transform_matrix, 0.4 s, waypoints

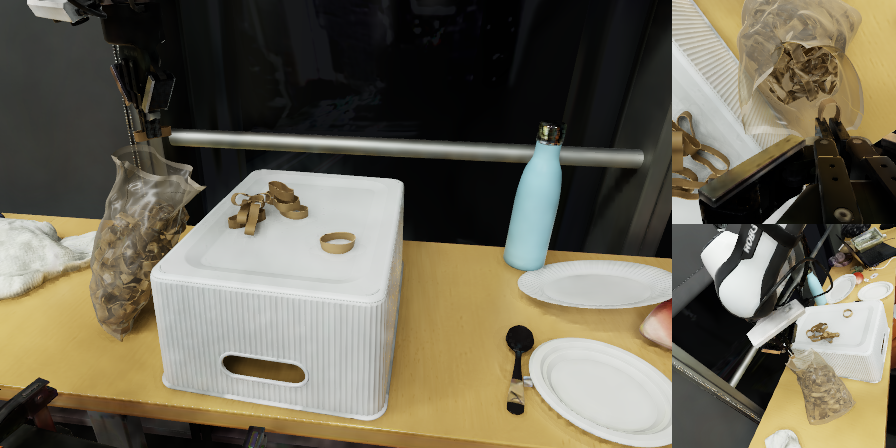R 636 172 269, 1 2 -100, 46 89 2, 6. Camera 88 -268 443, 86 25 -45, 29 -96 1
matrix: -0.886 0.464 0.008 0.636 0.464 0.886 0.016 0.172 0.000 0.018 -1.000 0.269; gripper: 0.006

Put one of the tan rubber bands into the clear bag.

matrix: -0.875 0.485 -0.005 0.624 0.485 0.875 0.005 0.178 0.006 0.002 -1.000 0.281; gripper: 0.000
